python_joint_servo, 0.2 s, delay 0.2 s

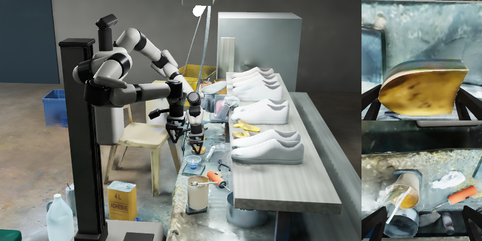R joints -18 82 -17 -141 -20 -49 -86, 310 -191 287, -1 -2 -100, 2 100 -2, 89. L joints -43 48 -72 -92 -73 -35 -41, 377 181 71, 12 -1 -99, 1 100 -1, 81. Camera 498 -1749 928, -10 93 -34, 99 11 0
right.servo_j([-0.320, 1.429, -0.289, -2.454, -0.352, -0.847, -1.496])
right.gripper.move(0.089)
left.servo_j([-0.750, 0.843, -1.253, -1.604, -1.279, -0.605, -0.709])
left.gripper.move(0.081)

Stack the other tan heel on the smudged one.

right.gripper.move(0.090)
left.servo_j([-0.910, 0.909, -1.217, -1.829, -0.785, -0.326, -1.113])
left.gripper.move(0.066)
